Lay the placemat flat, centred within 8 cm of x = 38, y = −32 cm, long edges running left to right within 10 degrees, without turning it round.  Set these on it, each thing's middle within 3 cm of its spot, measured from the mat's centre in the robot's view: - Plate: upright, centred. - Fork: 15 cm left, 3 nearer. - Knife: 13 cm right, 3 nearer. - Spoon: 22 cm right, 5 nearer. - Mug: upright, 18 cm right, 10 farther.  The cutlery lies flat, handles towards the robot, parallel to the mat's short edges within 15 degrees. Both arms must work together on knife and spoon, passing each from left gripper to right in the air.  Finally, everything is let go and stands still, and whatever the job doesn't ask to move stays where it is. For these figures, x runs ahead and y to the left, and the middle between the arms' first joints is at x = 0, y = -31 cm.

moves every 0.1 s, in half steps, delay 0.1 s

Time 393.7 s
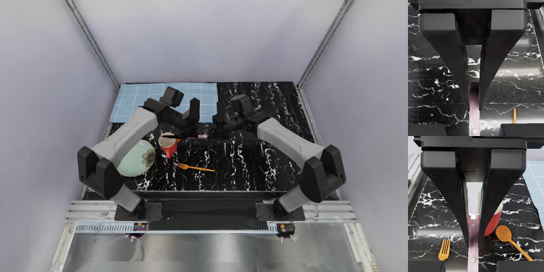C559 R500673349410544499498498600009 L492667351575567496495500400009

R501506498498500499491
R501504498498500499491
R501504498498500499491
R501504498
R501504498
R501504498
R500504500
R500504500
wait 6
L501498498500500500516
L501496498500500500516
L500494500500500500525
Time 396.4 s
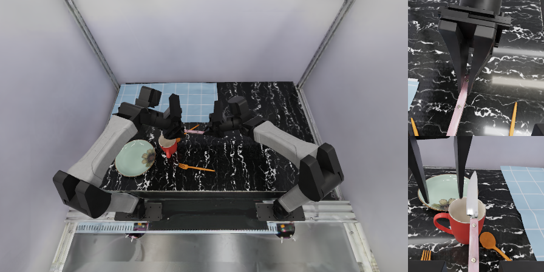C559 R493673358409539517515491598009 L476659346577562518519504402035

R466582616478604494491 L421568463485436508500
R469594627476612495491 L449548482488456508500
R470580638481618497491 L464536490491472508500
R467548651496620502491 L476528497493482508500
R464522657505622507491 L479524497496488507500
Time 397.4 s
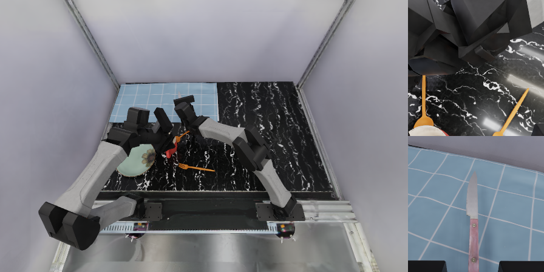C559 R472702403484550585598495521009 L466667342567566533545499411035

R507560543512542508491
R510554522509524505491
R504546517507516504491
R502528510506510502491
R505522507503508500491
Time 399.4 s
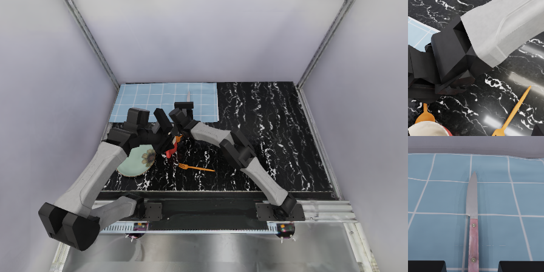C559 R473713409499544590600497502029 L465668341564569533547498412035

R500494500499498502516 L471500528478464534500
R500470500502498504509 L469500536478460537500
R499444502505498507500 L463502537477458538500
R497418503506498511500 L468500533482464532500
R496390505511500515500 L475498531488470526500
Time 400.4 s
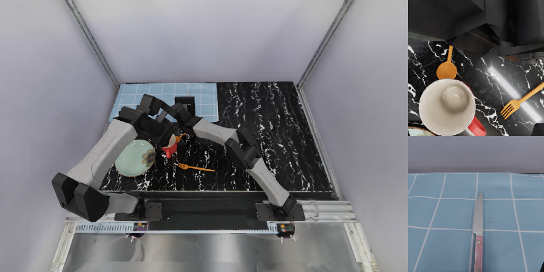C559 R474699406489544589599504510044 L458670345534590528571495430035

R610488431465432485500 L504494511
R612494423463424481500 L502496510
R598488418466420481500 L503500505
R567480426476430485500
R545476436484438488500
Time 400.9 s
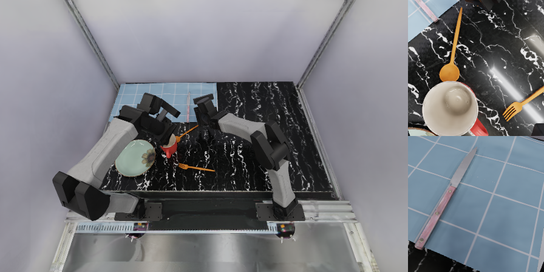C559 R498704393469569565590499544044 L458670347532590529572497430035

R521474455494458495500
R509472468500472500500
R504470477502484501500
R509468484503490503500
R510468485503494503500
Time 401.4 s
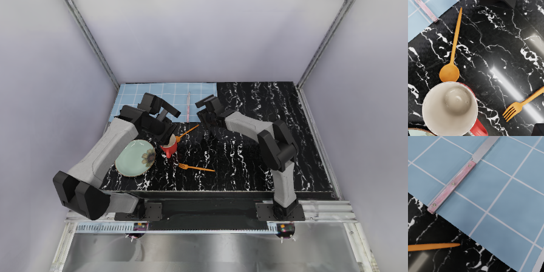C559 R500705388461573556581499559044 L458670347532590529572497430035

R510466488505496504500
R509468492505498504500
R507476498
R506490500
R504504498
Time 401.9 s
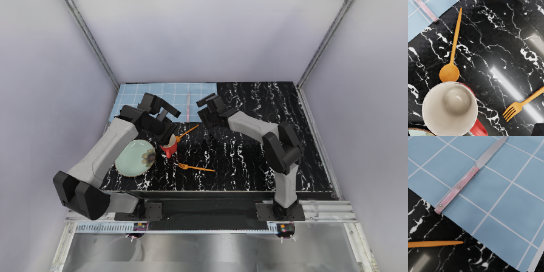C559 R501700387458571557580499560044 L458670347532590529572497430035

R503508497
hold
hold
hold
L506522508
L512544516
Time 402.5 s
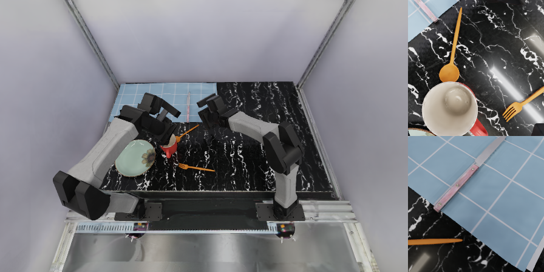C559 R501701386458571556580499560044 L459669348533589531572497430035

L517574517
L513602506489500506500
L508600499486498507500
L504588495489498506500
L501572496492498503500
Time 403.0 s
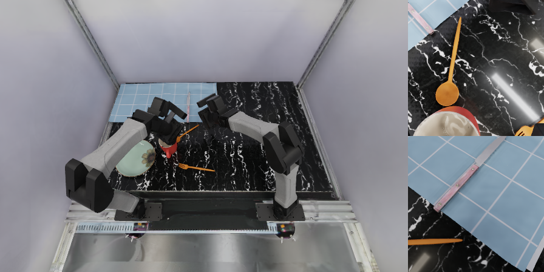C559 R501701386458571556580499560044 L464682354534589532571498430035

L500566494493498505500
L495552488490498505500
L492538482490498505500
L490526484493498505494
L492524485495498503494
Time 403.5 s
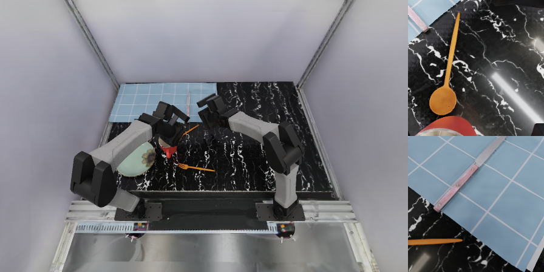C559 R501701386458571556580499560044 L465688355534589531571498430030

L492524485495500503495
L492524482492500503500
L493520486495500503473
L495514493496500502478
L495510496499500502491
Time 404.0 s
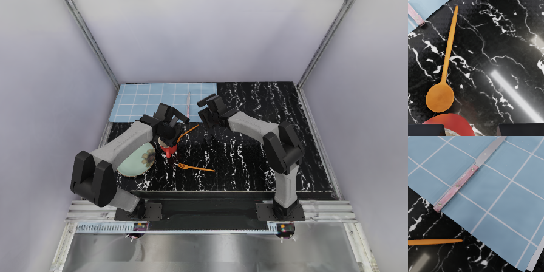C559 R501701386458571556580499560044 L465691354533590530571497430003

L497506497
L497506497
L497506497
L497506497
L497506497
L497506497
L497506497
L497484497
L497462497
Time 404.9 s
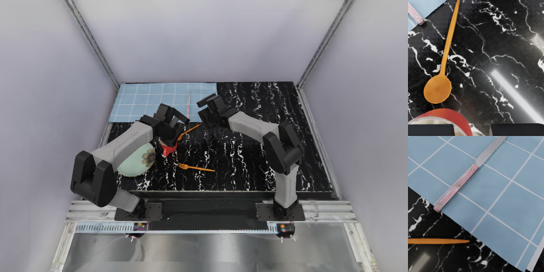C559 R501701386458571556580499560044 L465691354533590530571497430003

L497436497
L502412510
L511402512514496493498
L513402506517494493498
L508426478515488492498
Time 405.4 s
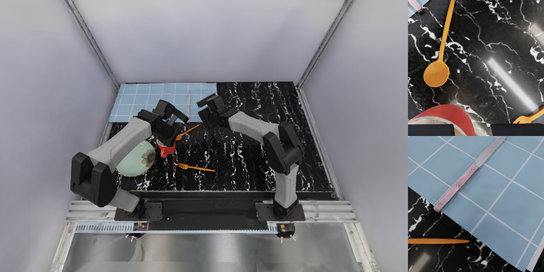C559 R501701386458571556580499560044 L463684349529593523572495431003

L506438460517482493498
L502450446518478492498
L497468434512474495498
L492480430508472497498
L492480432508472497498
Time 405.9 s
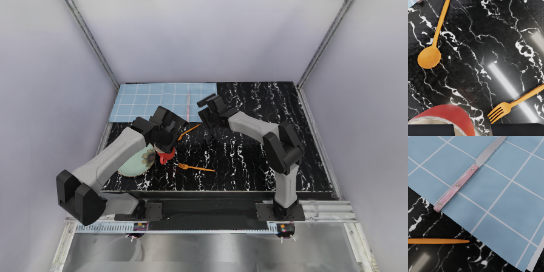C559 R501701386458571556580499560044 L464679337527592529579496438003

L493484435508470497498
L491486437510470495498
L494504449508472494498
L493518459508474494498
L496534480507482495498
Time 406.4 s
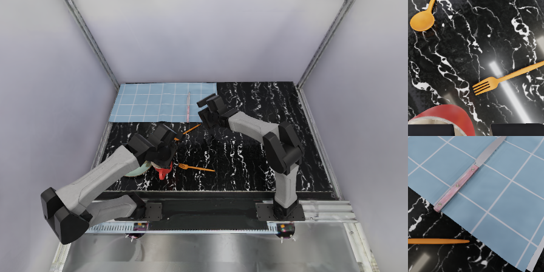C559 R501701386458571556580499560044 L462683323522592532586497449003

L500540497510488495498
L501532508510492495498
L499522507508496497498
L501504508508496497498
L498502506
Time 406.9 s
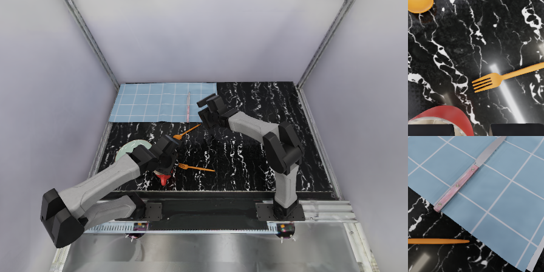C559 R501701386458571556580499560044 L463691322523591536588496453003

L496502502
L496502502
L495502503
L495502503
L495502503
L495502503
L493500502502500501524
L493500502502500501524
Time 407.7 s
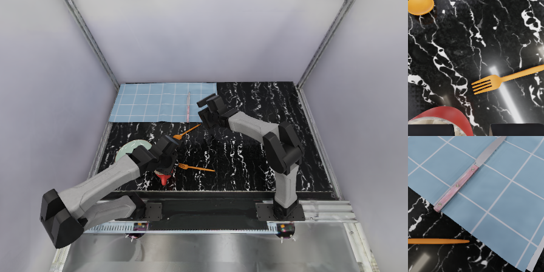C559 R501701386458571556580499560044 L463691322523590536589496454006

L496498502502500501522
L502490504
L503464503505500494500
L503438503509500489500
L508410507513500485500
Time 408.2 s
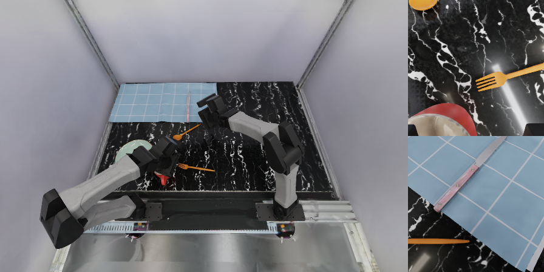C559 R501701386458571556580499560044 L460691321519592535589499454029

L517386517520502480500
L517394523520504480500
L512410526519506482500
L509450548517512486500
L509480569516520488500
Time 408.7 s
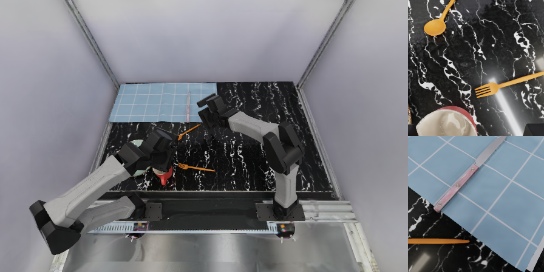C559 R501701386458571556580499560044 L462677325527585545589496454029

L511510603519534487506
L510542620518544492506
L509566627515556495508
L512572630515562495500
L516564622515562492506
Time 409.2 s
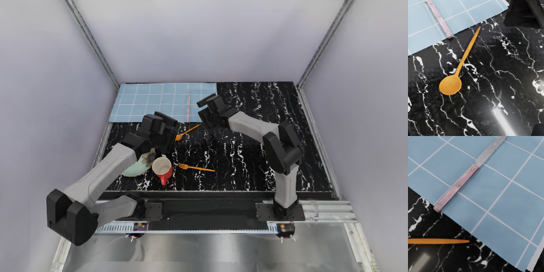C559 R501701386458571556580499560044 L462684355541574553581499441037

L520556611515560489500
L523536586513552488500
L524508576516544485500
L524478555516532488500
L521466537515520489500
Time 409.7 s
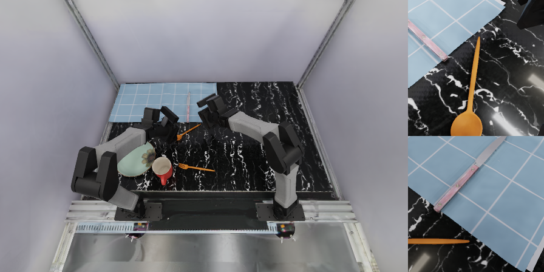C559 R501701386458571556580499560044 L462698370556571544564498423040

L519466524512514492500
L514470520509510492500
L511472520508508494500
L510472522508506494500
L508478518507504495500
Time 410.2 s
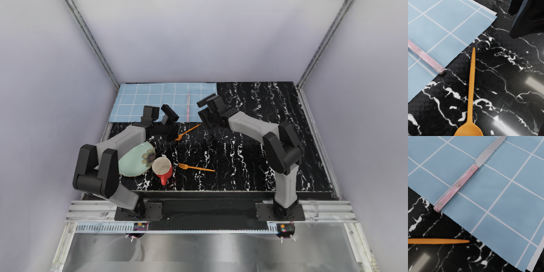C559 R501701386458571556580499560044 L464695372560568543559499420040

L502490510
L500498503
hold
hold
hold
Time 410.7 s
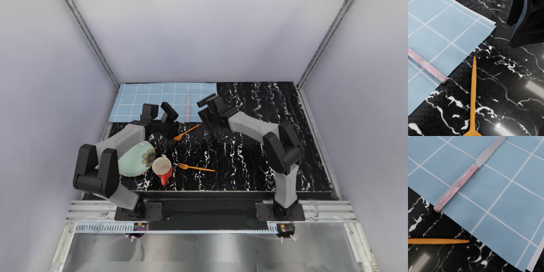C559 R501701386458571556580499560044 L464693373561566544558499419040

L515514516
L533528529500502500500
L551548542497504500500
L567560542496504502500
L558562534
L543560524496500502500
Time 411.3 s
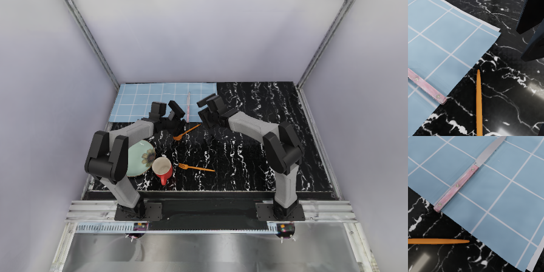C559 R501701386458571556580499560044 L473702382563565542555501416040

L524554513496496502500
L518550507496496502500
L513532498496496502500
L509522492495498503500
L505512491
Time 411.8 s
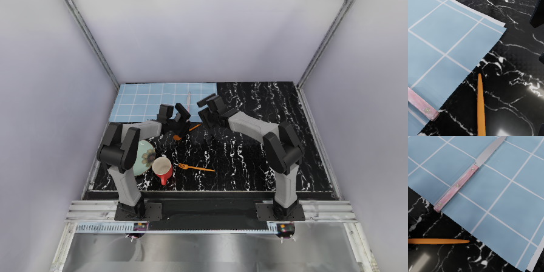C559 R501701386458571556580499560044 L476710385563565542555500417040

L505512491
L505512488496498502487
L503514487496498502487
L502516489497498503469
L498516487497498503479
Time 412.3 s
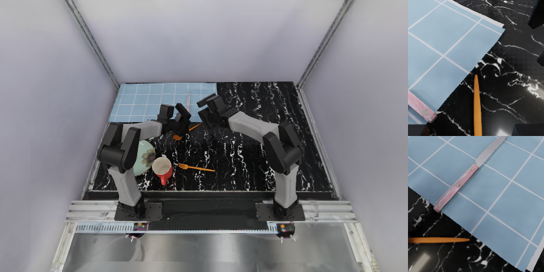C559 R501701386458571556580499560044 L476709385564565542555500417014

L498518485495498503487
L499518483495498503500
L499518483495498503500
L499518483495498503500
L499518483493498502496
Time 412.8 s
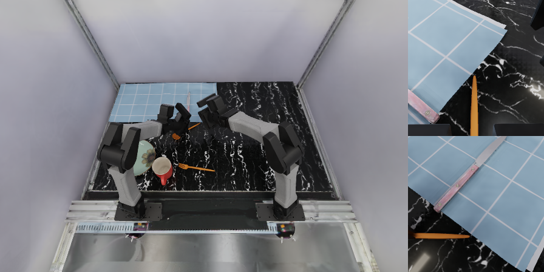C559 R501701386458571556580499560044 L476709386563565543556501417005

L499518483493498502496
L498516485
L498516485
R497490482503484500500 L499490489500500500496
R496480462506470502500 L499464492506500500496
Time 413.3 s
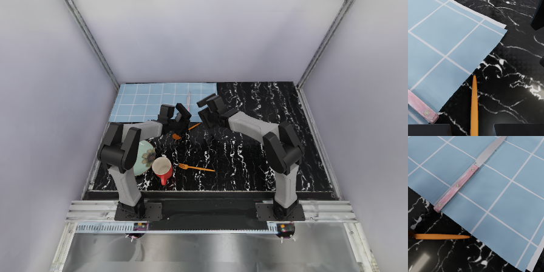C559 R501701386458571556579499561044 L476710386563565543556501417005

R495462427508446507500 L501436496511500496496
R492436403512426510500 L503406500518502494496
R484410388517408517493 L501392487518512494496
R482402378519398521493 L499392467515524495496
R486416376513398522500 L495404427508550497496
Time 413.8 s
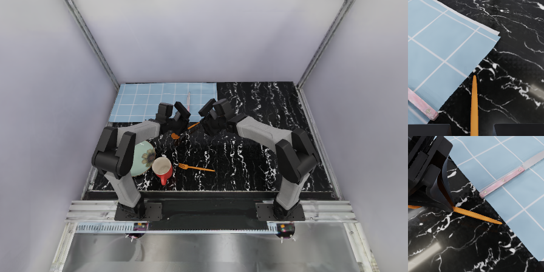C559 R500692368434566536548500588034 L476701381564565542554501416005

R486430379511402520500 L493412396507570498496
R487446402510420519500 L492410387511582496496
R489454421508434518500 L494402397518586492496
R493464454508458515500 L502404433526574488496
R494468479509476514500 L508412467534562485496
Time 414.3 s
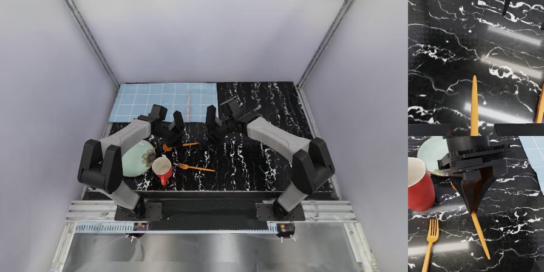C559 R500685349420560500503503600037 L471694351570571498513485402005

R497468495509488511500 L510428501534540485496
R500472497508494507500 L508442515530522487496
R500474500506496505500 L507450525526512488496
R500474500506498505500 L506452521522506490496
R502476501506498505500 L506452521519504490496
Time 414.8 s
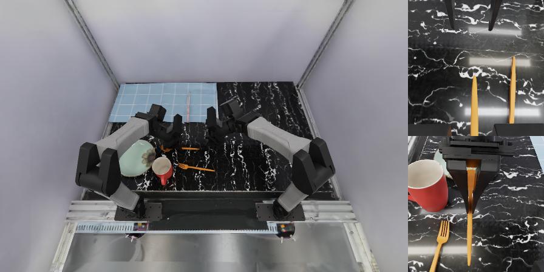C559 R499683349418558498498501600037 L472691348572569492496492400005

R502482501 L504452520516502490496
R502490501 L503460518515502492496
R499498502 L501476508507500495496
L500494500
hold
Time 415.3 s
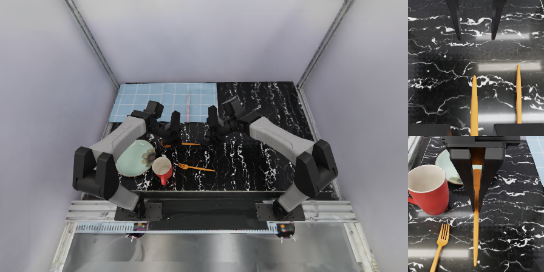C559 R499681349417556498497499600037 L473685351575566496495500400005

hold
hold
R477514502
R455528503500502500500
R435546505
R425572495491506492500
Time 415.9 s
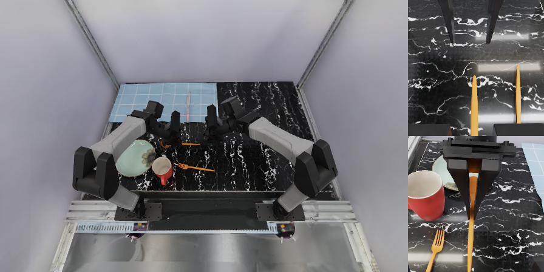C559 R494680350415553500496493600037 L473685351575566496495500400005

R437578496488508490500
R450568499489508491500
R472544505492508493500
R485530505494508495500
R490522505495506496493
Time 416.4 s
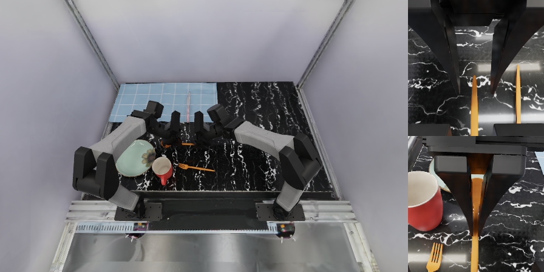C559 R485688349417555499497497600037 L473685351575566496495499400005

R490520505497504495493
R490522502497504495491
R492522501497504495494
R494526498495502496475
R496518499497502497481
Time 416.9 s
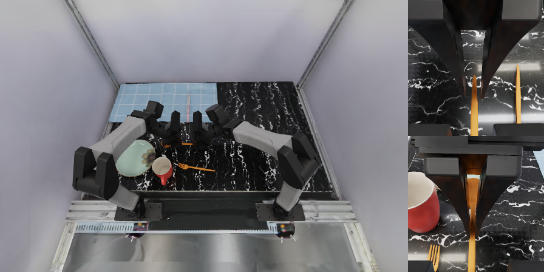C559 R484690350417556500499498600010 L473685351575566496495499400005

R498512499498502499490
R500508500
R501508498
R503508500
R503508500
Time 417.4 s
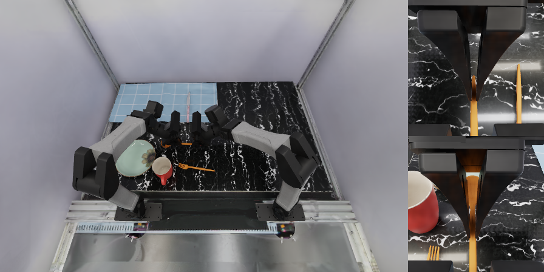C559 R483690350417556500499498600004 L472685351574567496495500400005

R501508498
R501508498
R503508500
R504508498
R504506498
R504506498
R504506498
R504506498
R503506497
R504506498
R503506497
R503506497
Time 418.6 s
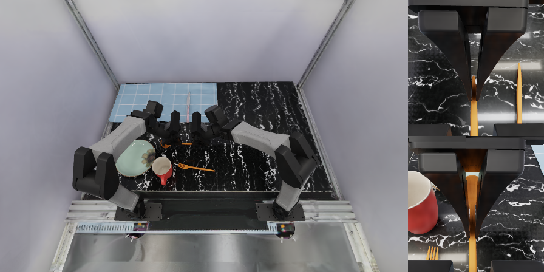C559 R483691350417556501499498600004 L472685351574567496496499400005

R503504497
R503504497
R503504497
R501504498
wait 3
L500498500503500500520
L500496500503500500520
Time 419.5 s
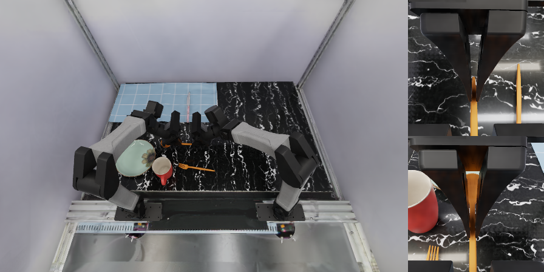C559 R483691350417556501499498600004 L472685351575566496496499400007

L499496502502500501527
R497494500 L495496503503500503508
R497488500 L478474504502498504506
R496488499 L462454504
R497488500 L445434508506494505500
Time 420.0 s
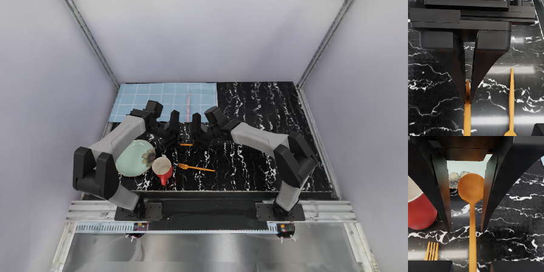C559 R484693350418558501500499600004 L471681349576565492496493400035

R497488500 L434426509509490508500
R500490518500512503496 L430442495504472514500
R504492538500526503496 L431458485497456519500
R509498572500550503496 L422476464480434523500
R519510594497568500496 L411494447463418524500
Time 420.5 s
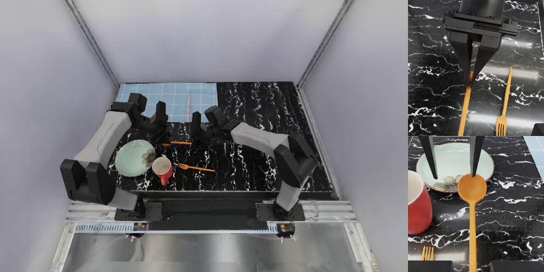C559 R482691354417555508508497600004 L460668348574567506515492401035

R532522615494588498496 L403510434449408519500
R543534630490602496496 L402516433443402514500
R545538637490608496496 L405524436444402507500
R546526646493612499496 L410528435446402501500
R539502656500614503496 L416536435448404492500
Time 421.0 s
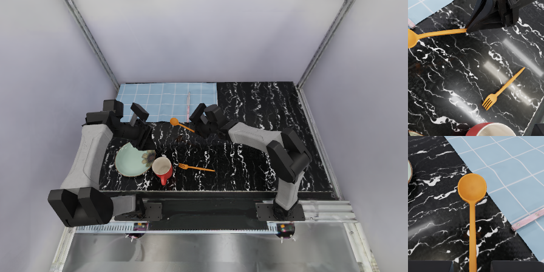C559 R487699375435560547558499581004 L443667338563573525567465435035

R538484663508616507496 L420542436449406485500
R541482655508612507496 L426550439456408478500
R546492646508610507496 L433554439461412472500
R541506623508594507496 L442560442469414465500
R539514605510582506496 L446564443476416461500
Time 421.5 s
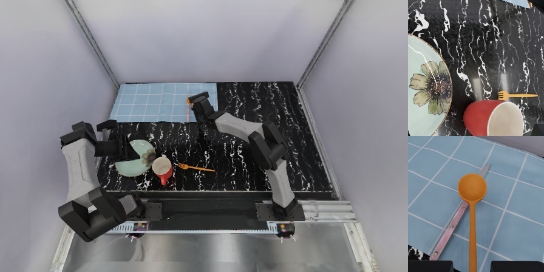C559 R491701402477561576595496531004 L426675328553572545580441499035

R529532570510556506496 L449568445484418457500
R520546547510536506496 L451570450491420458500
R513546530508522507496 L451572452501422459500
R510544519505514504496 L451574452507424461500
R512534513503510503496 L457570455513430466500
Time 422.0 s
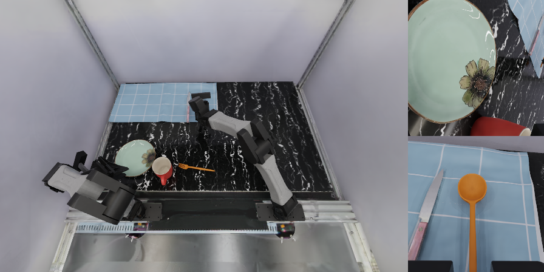C559 R493709411493557582599498510004 L411687318536559573540420545035

R513526509500508500496 L463564460516438472500
R516522506498506499496 L477552469516456482500
R515520507498506499496 L488540477513468488500
R513518506500506497496 L502526486507486495500
R513518506500506497496 L512518492
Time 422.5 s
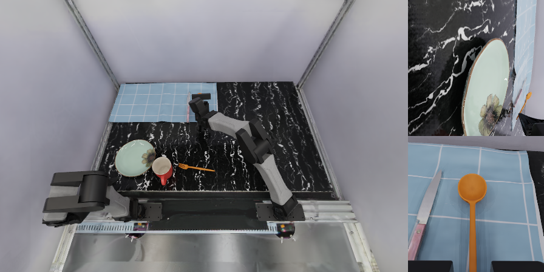C559 R493711411494557582600499509004 L402696312513546588511411545035

R512516505 L515514495
R507508504 L517514496
R503502503 L518514494
L518514494496504499500
L515514495496504499500
